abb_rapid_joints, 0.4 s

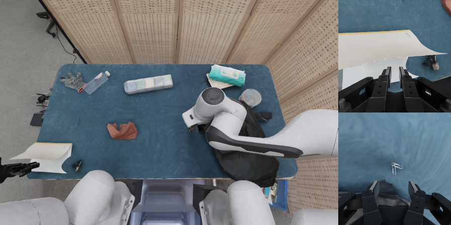R joints 102 -48 -93 -151 -69 127 -98, 376 -127 81, 0 -1 -100, 88 47 0, 52. L joints 65 6 19 -143 -31 127 66, 114 631 101, 34 -31 -89, -12 -95 28, 16. Camera 134 2 851, 36 2 -93, 8 -100 0
T_ROB_R: MoveAbsJ [102.3,-47.9,-93.4,-150.9,-68.9,127.1,-98.1], vmax, fine, tool0;
T_ROB_R: g_MoveTo 52.1;
T_ROB_L: MoveAbsJ [64.9,5.9,18.5,-142.7,-30.7,127.0,65.9], vmax, fine, tool0;
T_ROB_L: g_MoveTo 15.8;

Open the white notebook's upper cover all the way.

T_ROB_R: g_MoveTo 52.3;
T_ROB_L: MoveAbsJ [60.8,4.3,13.7,-139.7,-35.8,124.8,60.7], vmax, fine, tool0;
